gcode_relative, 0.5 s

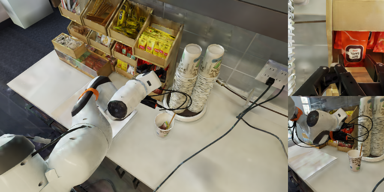R 692 -195 231, 95 10 -29, -11 99 -1, 42. Camera 170 -472 836, 47 32 -82, 57 -83 0

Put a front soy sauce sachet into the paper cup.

G91 G1 X-20.7 Y-2.3 Z4.7 A0.1 B-0.4 C0.0 S41.6
